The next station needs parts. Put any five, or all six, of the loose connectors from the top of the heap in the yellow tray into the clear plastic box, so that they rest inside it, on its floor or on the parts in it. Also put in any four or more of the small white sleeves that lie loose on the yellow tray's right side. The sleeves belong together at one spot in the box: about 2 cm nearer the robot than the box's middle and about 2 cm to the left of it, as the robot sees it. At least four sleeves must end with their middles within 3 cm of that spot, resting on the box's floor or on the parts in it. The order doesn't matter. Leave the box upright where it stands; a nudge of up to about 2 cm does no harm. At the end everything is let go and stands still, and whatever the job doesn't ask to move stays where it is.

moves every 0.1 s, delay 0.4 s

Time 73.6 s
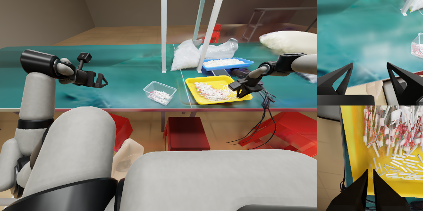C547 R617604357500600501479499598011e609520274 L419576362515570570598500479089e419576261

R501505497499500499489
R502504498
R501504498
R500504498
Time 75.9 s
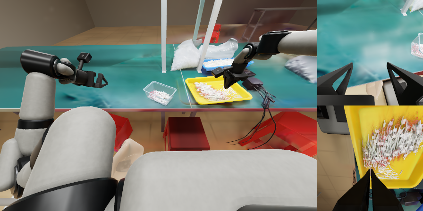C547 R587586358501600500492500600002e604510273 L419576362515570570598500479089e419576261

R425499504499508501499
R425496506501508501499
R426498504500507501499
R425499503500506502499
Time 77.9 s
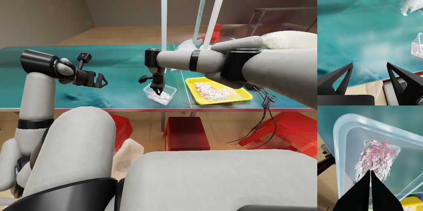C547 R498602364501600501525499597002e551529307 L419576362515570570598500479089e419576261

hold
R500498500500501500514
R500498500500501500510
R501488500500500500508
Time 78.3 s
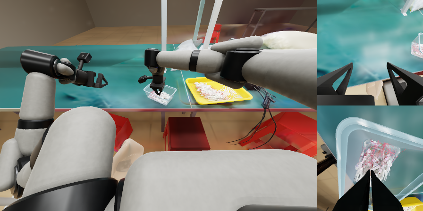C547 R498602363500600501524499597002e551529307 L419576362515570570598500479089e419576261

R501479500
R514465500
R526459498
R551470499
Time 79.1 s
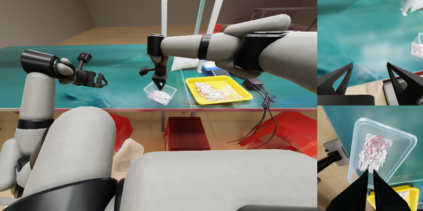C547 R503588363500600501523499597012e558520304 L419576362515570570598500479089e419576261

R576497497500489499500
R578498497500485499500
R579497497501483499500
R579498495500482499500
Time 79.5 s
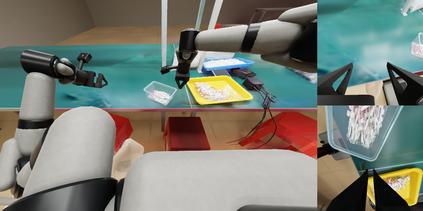C547 R532587361500600501518500598012e579514296 L419576362515570570598500479089e419576261

R578499494499482499500
R579500494499483499500
R580502493499484499500
R578503494500486499500e519512485
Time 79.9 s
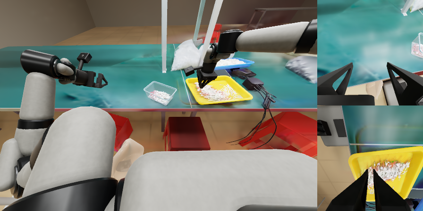C547 R561586361499600502493498600012e596510283 L419576362515570570598500479089e419576261

R575506494499488498500e516515492
R558527492498492498500
R541543492497496499500
R516543496498497500500
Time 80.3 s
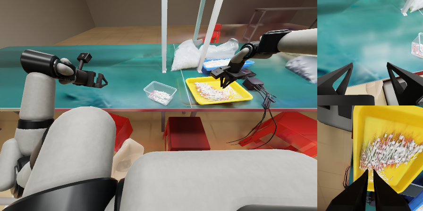C547 R590585360499600502466498594012e605510273 L419576362515570570598500479089e419576261

R504534500
R498520502
R500514501
R503508500
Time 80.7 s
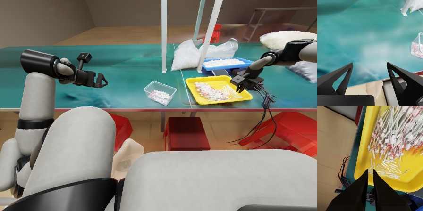C547 R611595357500600500457500590012e609517272 L419576362515570570598500479089e419576261

R503503500
R502501500
R502501500
R502500501
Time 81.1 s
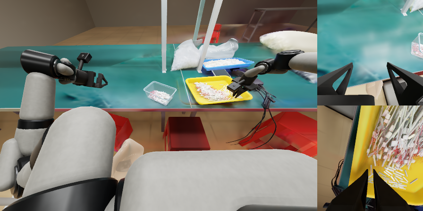C547 R611603358500600500456500590012e609520275 L419576362515570570598500479089e419576261

R502500501
hold
hold
hold
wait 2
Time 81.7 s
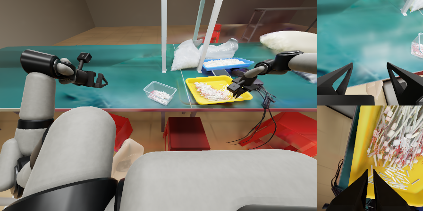C547 R611603358500600500456500590012e609521275 L419576362515570570598500479089e419576261

hold
R501503500
R502506500
R502508499
R501508499
R499507500
R500507500
R500505500500501500489
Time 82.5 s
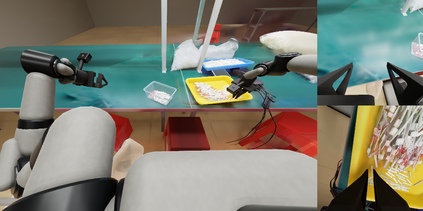C547 R612605358501600500456500590012e609521275 L419576362515570570598500479089e419576261

R500506499500501500489
R500500500500500500500 B500500500
R500500500500500500500
hold
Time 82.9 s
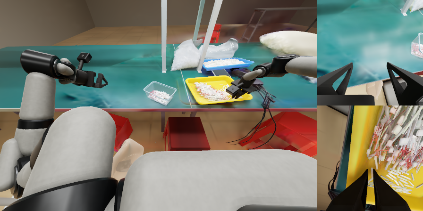C547 R612607358501600501456500590007e609522276 L419576362515570570598500479089e419576261

hold
R499489499
R499479499
R496457499
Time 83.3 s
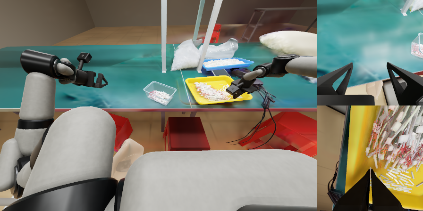C547 R612607358501600502457499590002e609522275 L419576362515570570598500479089e419576261

R492440500
R471448502501503500499
R452465502501506500499
R433484500499508501499
R427495500498511501499
R424497501498514501499
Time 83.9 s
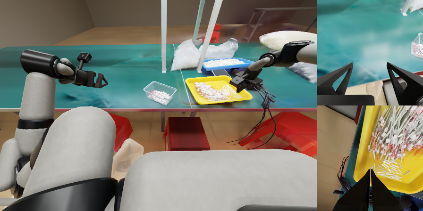C547 R610591358501600502458499591002e609516273 L419576362515570570598500479089e419576261

R422496501499516501499
R423496501500517501499e480504528
R422498501500517501499e475508534
R421500501499517502499
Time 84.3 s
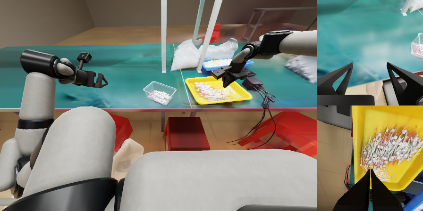C547 R585586360502600502473499596002e605511273 L419576362515570570598500479089e419576261

R420501500498516502499
R420499501499513502499
R421499501499511501499
R421500500499508501499
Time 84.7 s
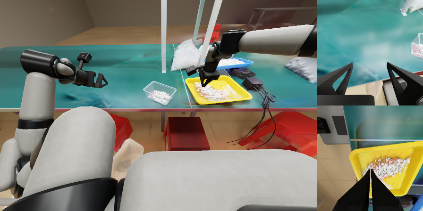C547 R556585360502600502501498600002e596513285 L419576362515570570598500479089e419576261

R420500500499505502499
R426507499
R432514499
R455529498
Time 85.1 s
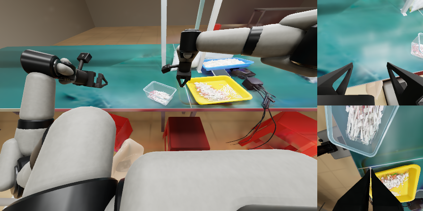C547 R526585362502600501521499598002e576517299 L419576362515570570598500479089e419576261

R475538498
R492533498
R500524500e496510501
R500509501e497500500
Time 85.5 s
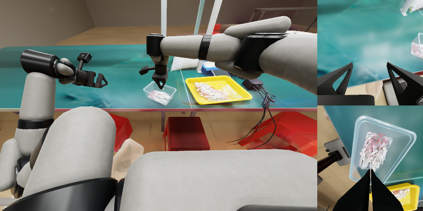C547 R499589362500600501524499597002e555523305 L419576362515570570598500479089e419576261

R498502498
R497498498
R498498498
R498498499
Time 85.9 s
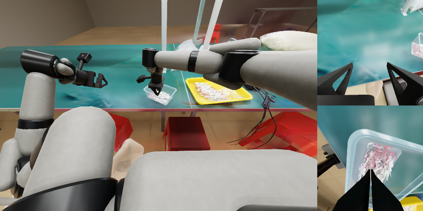C547 R496601362500600501525499597002e550530307 L419576362515570570598500479089e419576261

R498498499
R499499499
hold
hold
hold
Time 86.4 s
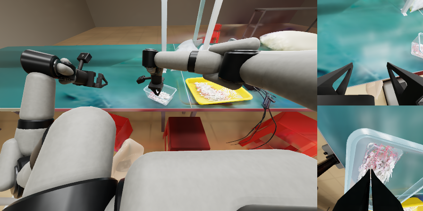C547 R496601362500600501525499597002e550530307 L419576362515570570598500479089e419576261

R500499500500500500514
R500498500500500500511
R500488500500500500508
R501478500
R515465500500500500505
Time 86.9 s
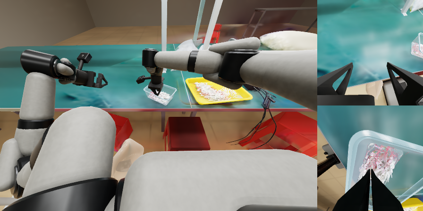C547 R495601362500600500525500597003e550530307 L419576362515570570598500479089e419576261

R529459500500500500505
R555471502e542469488
R571488502e553477485
R581498503501500498500
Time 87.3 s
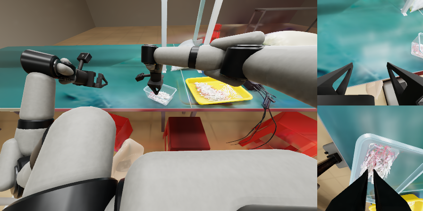C547 R495596362499600500523500597013e552526306 L419576362515570570598500479089e419576261

R582498504501498499500
R579497502500492500500
R579497500500488500500
R580498500501484498500
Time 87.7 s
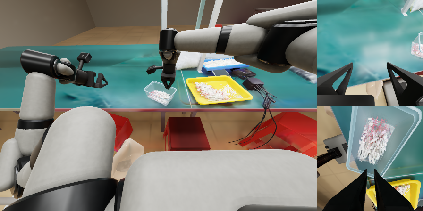C547 R515587361499600500521500598016e567516301 L419576362515570570598500479089e419576261

R581497500500481498500
R580498499500480499500
R581499499500480499500e533505470
R583501498500481499500e528509476
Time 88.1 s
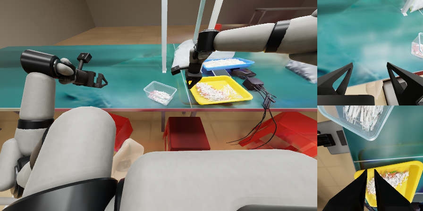C547 R545587361499600500505500600016e588511290 L419576362515570570598500479089e419576261

R582503497499482499500
R580505497499485498500
R577507497499487498500
R559524496499491499500
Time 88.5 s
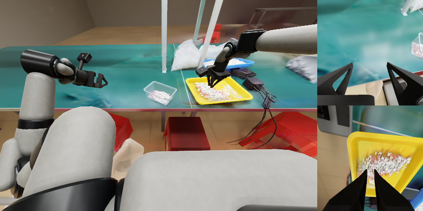C547 R574586362499600501472499596016e601511278 L419576362515570570598500479089e419576261

R542540495498496499500
R518543497
R504537499
R499521502
